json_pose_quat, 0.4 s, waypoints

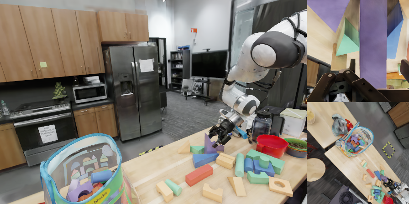R 495 -46 90, 34 63 -70, -88 48 1, 73. Camera 59 635 585, 79 -55 -28, -59 -81 -7
{"arm": {"position": [0.495, -0.046, 0.090], "rotation": [0.333, -0.469, 0.792, 0.203], "gripper": 0.073}}

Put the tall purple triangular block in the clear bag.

{"arm": {"position": [0.505, -0.045, 0.071], "rotation": [0.328, -0.472, 0.794, 0.196], "gripper": 0.072}}
